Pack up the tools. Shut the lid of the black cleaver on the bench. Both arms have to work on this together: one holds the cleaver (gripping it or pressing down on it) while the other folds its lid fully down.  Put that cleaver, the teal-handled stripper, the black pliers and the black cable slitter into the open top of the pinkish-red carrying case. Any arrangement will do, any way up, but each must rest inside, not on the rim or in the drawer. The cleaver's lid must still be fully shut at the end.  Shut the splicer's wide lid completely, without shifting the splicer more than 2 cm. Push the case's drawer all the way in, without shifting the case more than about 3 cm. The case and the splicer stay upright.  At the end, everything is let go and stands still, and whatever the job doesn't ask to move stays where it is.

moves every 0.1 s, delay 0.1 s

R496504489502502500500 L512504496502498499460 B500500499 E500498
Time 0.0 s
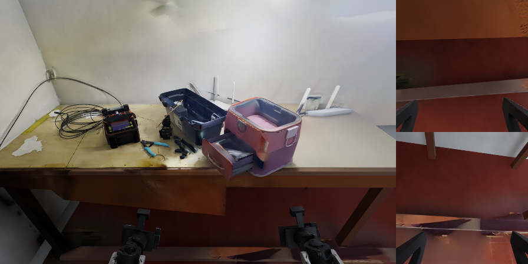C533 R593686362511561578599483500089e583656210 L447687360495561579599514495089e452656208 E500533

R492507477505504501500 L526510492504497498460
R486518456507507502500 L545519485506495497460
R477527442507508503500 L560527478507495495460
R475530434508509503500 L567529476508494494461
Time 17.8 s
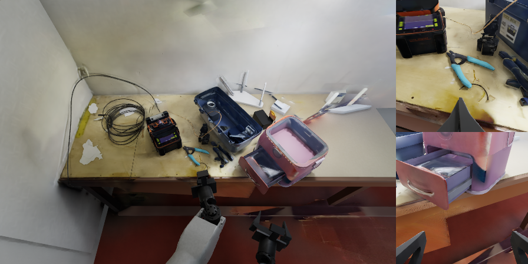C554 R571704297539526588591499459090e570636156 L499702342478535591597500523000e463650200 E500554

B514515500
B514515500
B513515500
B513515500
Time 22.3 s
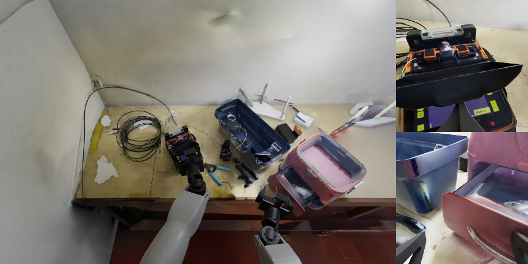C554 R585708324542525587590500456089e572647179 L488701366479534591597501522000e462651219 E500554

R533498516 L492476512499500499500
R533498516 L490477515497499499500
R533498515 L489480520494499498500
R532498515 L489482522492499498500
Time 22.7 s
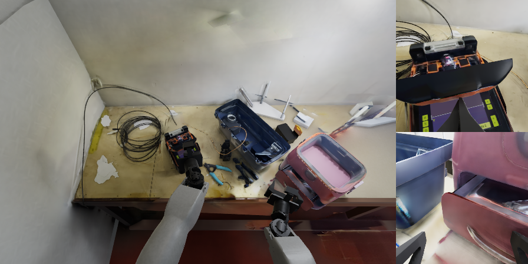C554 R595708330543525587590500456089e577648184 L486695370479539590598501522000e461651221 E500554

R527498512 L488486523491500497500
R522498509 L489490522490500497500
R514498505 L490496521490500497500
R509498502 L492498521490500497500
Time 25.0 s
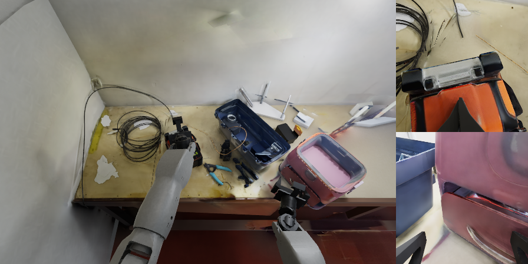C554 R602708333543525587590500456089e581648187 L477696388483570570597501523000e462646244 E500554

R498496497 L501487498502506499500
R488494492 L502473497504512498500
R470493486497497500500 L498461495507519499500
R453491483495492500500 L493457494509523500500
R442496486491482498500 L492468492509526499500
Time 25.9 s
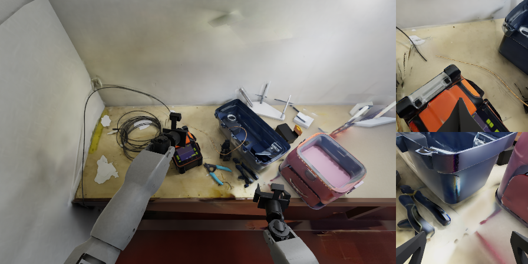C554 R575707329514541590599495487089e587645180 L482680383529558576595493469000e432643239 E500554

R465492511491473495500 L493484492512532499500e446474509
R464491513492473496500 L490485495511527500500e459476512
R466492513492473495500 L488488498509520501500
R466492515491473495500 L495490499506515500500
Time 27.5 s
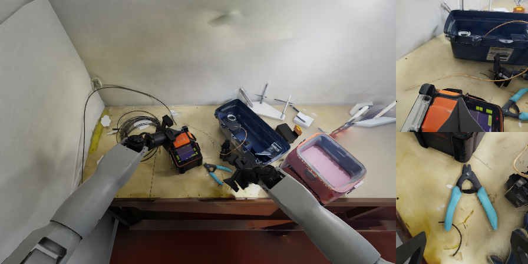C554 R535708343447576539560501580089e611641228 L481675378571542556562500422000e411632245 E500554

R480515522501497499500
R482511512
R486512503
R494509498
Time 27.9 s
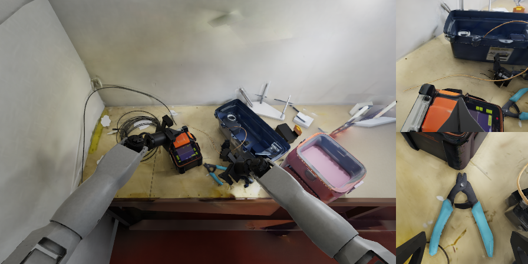C554 R529713351446576536557501582089e605641238 L481675378571542556562500422000e410632245 E500554

R498503499
R499501498
hold
R500501498
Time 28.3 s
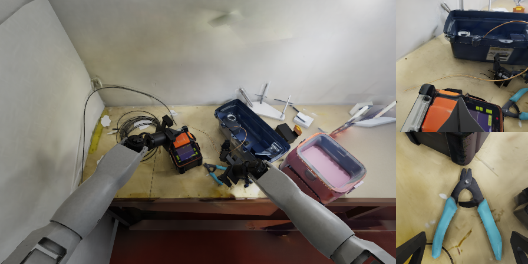C554 R528715351447577535557502582089e604641238 L481675378571542556562500422000e410632245 E500554

hold
hold
R490505503500501500500
R482510507500502500500
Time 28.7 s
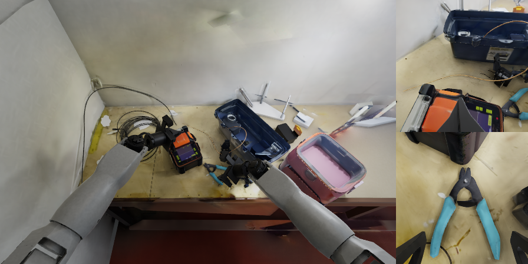C554 R529716351447577536557501582089e603642239 L481675378571542556562500422000e410632245 E500554

R476513507
R475511508500501501500
R482510509
R487512509
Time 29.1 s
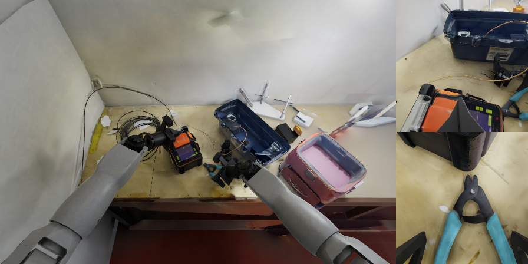C554 R521722353448577537559501581089e596643241 L481675378571542556562500422000e410632245 E500554

R491511506
R493508505
R493503504
R494501504
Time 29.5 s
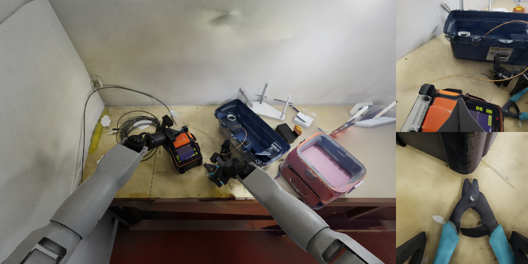C554 R519726355448577537559501581089e591643244 L481675378571542556562500422000e410632245 E500554

R496500502
R497500500
R498500499
R498500499
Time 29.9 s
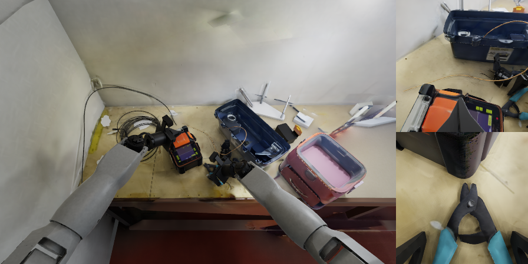C554 R518726356448577537559501581089e590643245 L481675378571542556562500422000e410632245 E500554

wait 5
R500500499500500500460
R500501500500500500460
R502500501501500499460
R503500501500500499460
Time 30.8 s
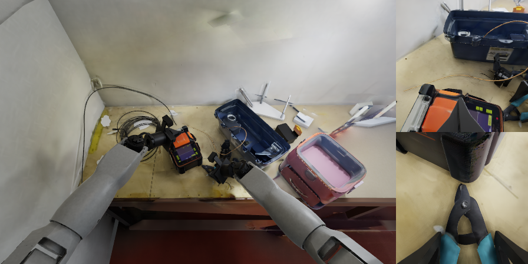C554 R517726356447576537558501581055e589643245 L481675378571542556562500422000e410632245 E500554

R504500500500500499460
R504500501500500499460
R504500500
R503500500
R503500500
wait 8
R504491495500501500490
R508483491500502500490
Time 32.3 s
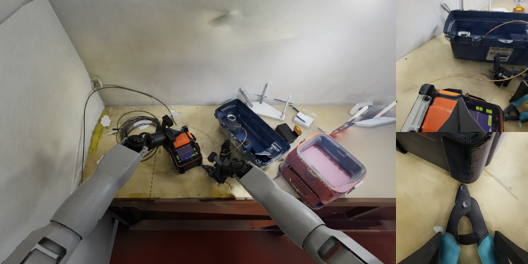C554 R517726356448577537558500581055e590643244 L481675378571542556562500422000e410632245 E500554

R513474486500503501490
R516469484500503502490
R522460481500504502490
R527452479500506503490
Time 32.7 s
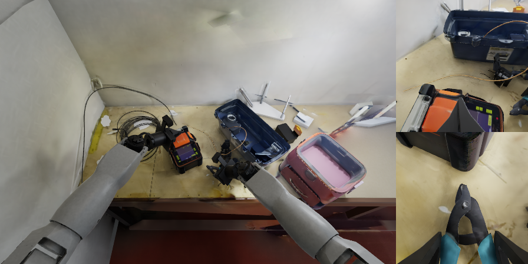C554 R523718351452579539561499579055e597644237 L481675378571542556562500422000e410632245 E500554

R535448479500507503490
R540451478500508502490
R543453480499508501490
R543454482499508502490
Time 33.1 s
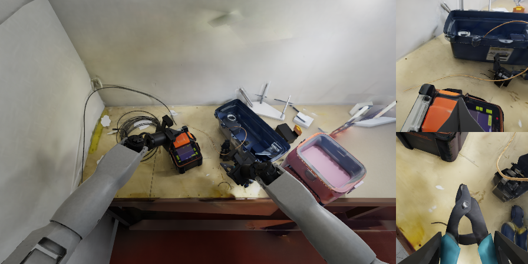C554 R539701345457579544570498571055e610642225 L481675378571542556562500422000e410632245 E500554

R545456488499508502490
R548459492500508502490
R550463496499508502490
R551465498499508502490
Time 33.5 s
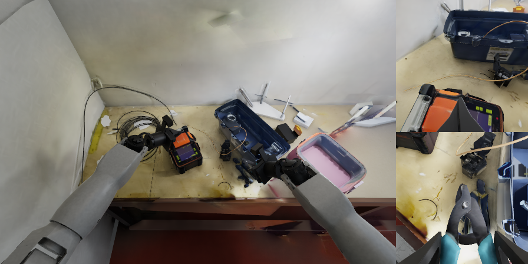C554 R560686342464580548579498562055e621638216 L481675378571542556562500422000e410632245 E500554

R551467500499508502490
R552466500500508502490e530479490
R553471501500507502490e532477491
R556475502500507501490
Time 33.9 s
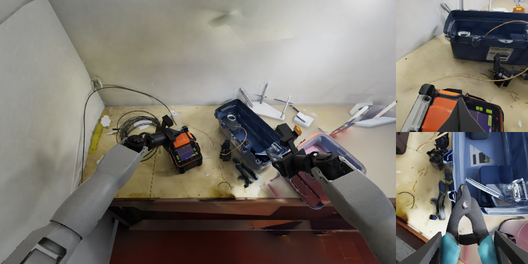C554 R582675343471581552586499551055e630632211 L481675378571542556562500422000e410632245 E500554

R559480505501507502490
R556486504501507503490
R556493504500507503490e525477494
R557494505501508503490e525476496
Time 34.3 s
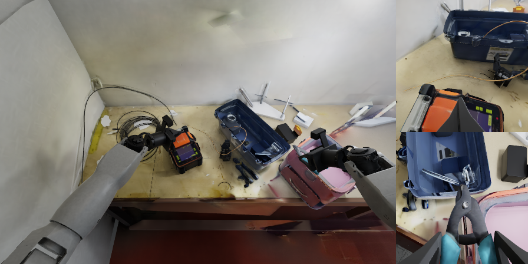C554 R607669345477580555591498541055e639625208 L481675378571542556562500422000e410632245 E500554

R554495507502507502490
R551499508503507501490
R533514507502506503490
R520526507502506504490
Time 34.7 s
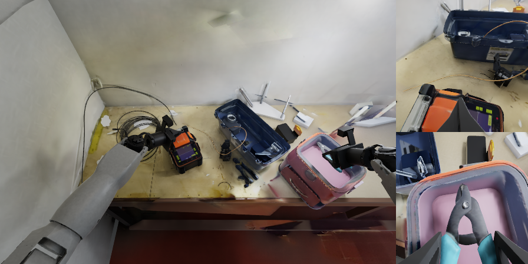C554 R631670347485580559595496530055e645620207 L481675378571542556562500422000e410632245 E500554

R506534505502506504490e491507503
R498536504503505504490e488510502
R495526503503504504490
R495518504504503504490
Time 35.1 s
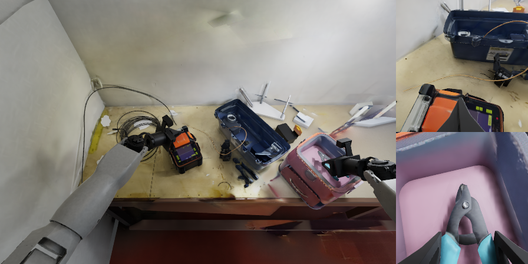C554 R637687346489580559598497522055e642623207 L481675378571542556562500422000e410632245 E500554

R493514503503502503490
R492513502503501503490
R493508504502500502490
R495503505e500499504
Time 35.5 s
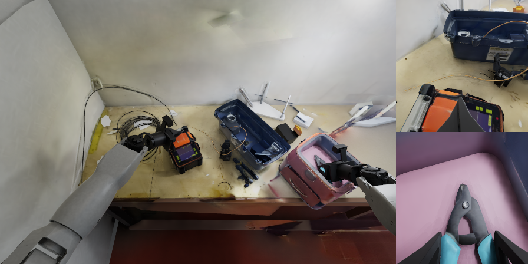C554 R636695346489578561598499519055e638626207 L481675378571542556562500422000e410632245 E500554

R496497506
R495496504
R496496502
R496495502
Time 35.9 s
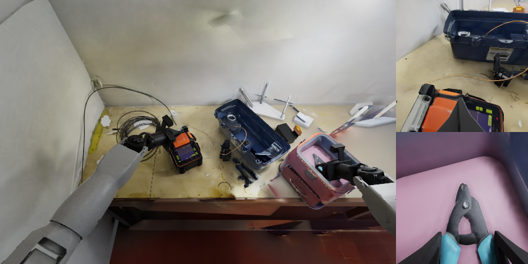C554 R635696347489577562598499519055e638626208 L481675378571542556562500422000e410632245 E500554

R496496501
R496495502
R497496502
R497496501
R497497501
R498497500
R499497501
hold
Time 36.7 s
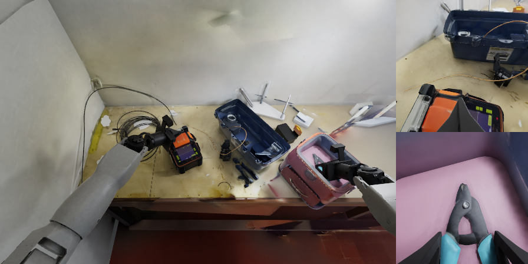C554 R635696347488577562598499519055e638626208 L481675378571542556562500422000e410632245 E500554

hold
R500499500501500500516
R500499500500500500516
R500498500500500500515
hold
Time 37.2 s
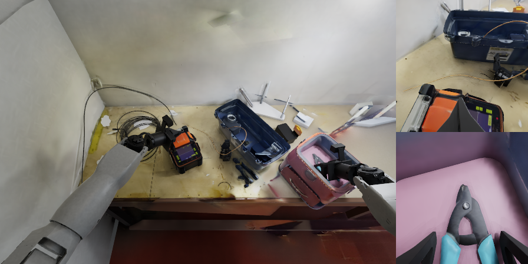C554 R635696348488577563598499519068e638626208 L481675378571542556562500422000e410632245 E500554

hold
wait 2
R501487498
R501475497
R501460500501498500500
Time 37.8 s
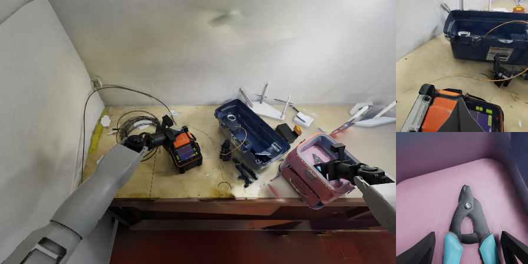C554 R634693347488577563598500519069e639626208 L481675378571542556562500422000e410632245 E500554

R502452503501496500500
R492451499502496501500
R482452494504497501500
R460468481506496503500
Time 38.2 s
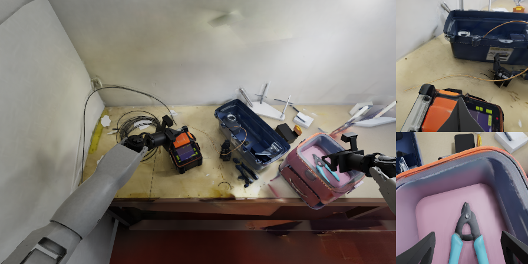C554 R634674348485575565597500523069e643621205 L481675378571542556562500422000e410632245 E500554

R444484470506496505500e496499466
R435500463505496507500e489503462
R435506462505496507500
R440512468507497507500
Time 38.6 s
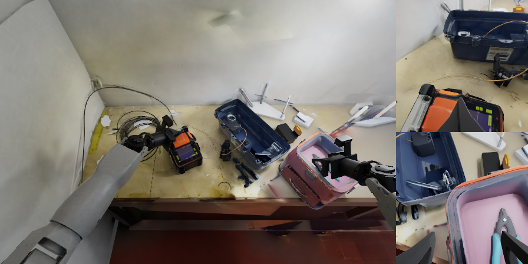C554 R614667339477567570596503528069e642621194 L481675378571542556562500422000e410632245 E500554

R443520470507496506500
R452538474507496505500
R463551479507496505500
R471560485506496505500
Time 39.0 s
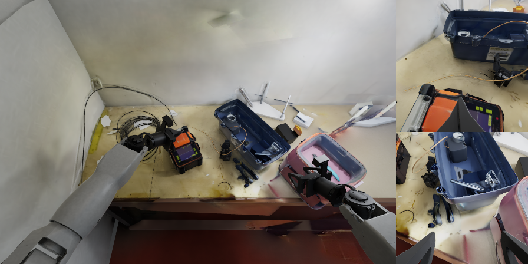C554 R591676329466556576593510535069e633626184 L481675378571542556562500422000e410632245 E500554

R474563487506496504500
R476560494507496504500
R475555501507496504500
R477544512506497502500
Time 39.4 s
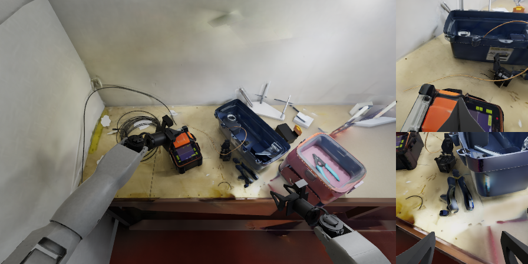C554 R580702322457547577590514542069e624632183 L481675378571542556562500422000e410632245 E500554

R478535519504497501500
R482521525503498500500
R485510529e476515525
R488503524e481511518
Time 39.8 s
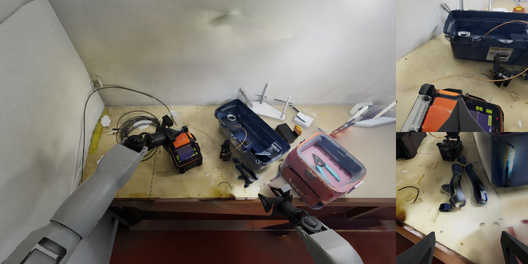C554 R573716327454544577588514545069e615639191 L481675378571542556562500422000e410632245 E500554

R490502517
R495502507
R498501502
hold
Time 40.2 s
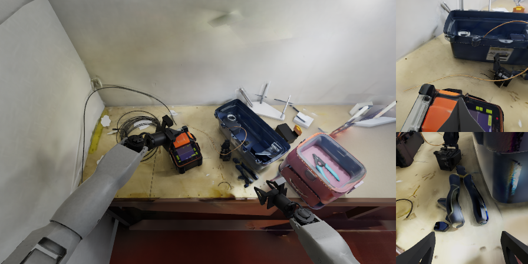C554 R570716334454542578588514545069e610642196 L481675378571542556562500422000e410632245 E500554

hold
R494504507500501499521
R488508514500502498521
R484509518500502499512
